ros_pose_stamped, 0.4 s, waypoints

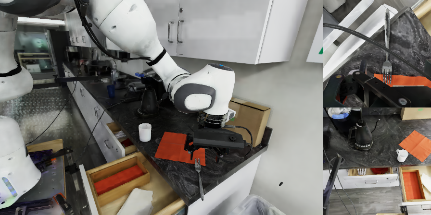R 583 -282 121, 7 8 -99, -76 65 0, 87. Camera 194 -592 511, 50 78 -37, 85 -53 2
pose: {position: {x: 0.5829, y: -0.2818, z: 0.1206}, orientation: {x: -0.419, y: 0.906, z: 0.024, w: 0.049}}
gripper: {position: 0.0873}

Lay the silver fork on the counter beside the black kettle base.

pose: {position: {x: 0.5896, y: -0.2836, z: 0.1134}, orientation: {x: -0.419, y: 0.905, z: 0.031, w: 0.064}}
gripper: {position: 0.0878}
